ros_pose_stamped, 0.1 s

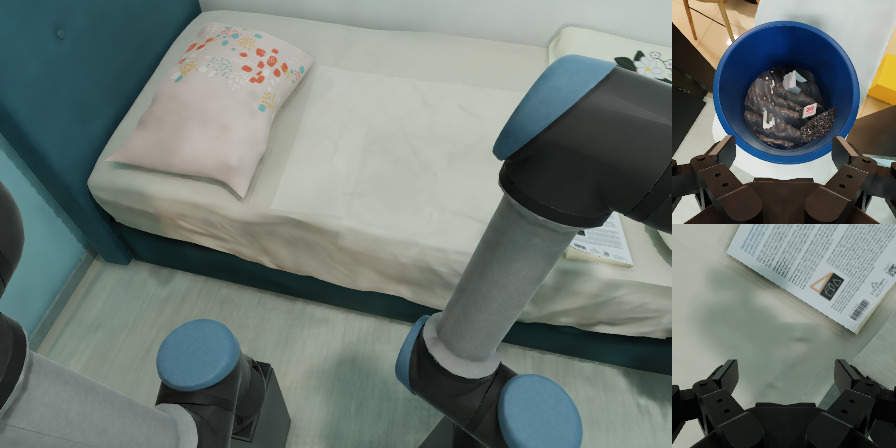R 532 -371 108, 0 -1 -100, -84 -55 0, 85. L -266 897 442, -16 39 -91, 92 38 0, 85. Camera -194 1 864, 59 11 -80, 19 -98 0
right_pose: {position: {x: 0.5323, y: -0.3715, z: 0.1080}, orientation: {x: 0.879, y: -0.477, z: 0.004, w: 0.002}}
right_gripper: {position: 0.0847}
left_pose: {position: {x: -0.2660, y: 0.8970, z: 0.4419}, orientation: {x: -0.542, y: -0.812, z: -0.119, w: 0.180}}
left_gripper: {position: 0.0848}

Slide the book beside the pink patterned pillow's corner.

right_pose: {position: {x: 0.5302, y: -0.3924, z: 0.1198}, orientation: {x: 0.895, y: -0.447, z: 0.004, w: 0.002}}
right_gripper: {position: 0.0849}
left_pose: {position: {x: -0.2658, y: 0.8971, z: 0.4420}, orientation: {x: -0.542, y: -0.812, z: -0.120, w: 0.180}}
left_gripper: {position: 0.0850}
